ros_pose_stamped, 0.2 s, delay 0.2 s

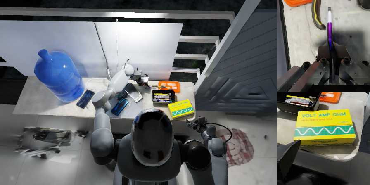R 293 -333 147, 78 22 -59, 25 -97 -3, 98. L 617 -7 19, -2 -58 -81, -97 21 -12, 6. Camera -93 31 1272, 46 3 -89, 4 -100 -1
right_pose: {position: {x: 0.2928, y: -0.3330, z: 0.1474}, orientation: {x: -0.886, y: -0.106, z: -0.446, w: 0.071}}
right_gripper: {position: 0.0984}
left_pose: {position: {x: 0.6167, y: -0.0067, z: 0.0186}, orientation: {x: 0.585, y: -0.752, z: 0.233, w: 0.197}}
left_gripper: {position: 0.0062}

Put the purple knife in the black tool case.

left_pose: {position: {x: 0.5872, y: -0.0302, z: 0.0935}, orientation: {x: 0.601, y: -0.737, z: 0.243, w: 0.190}}
left_gripper: {position: 0.0000}
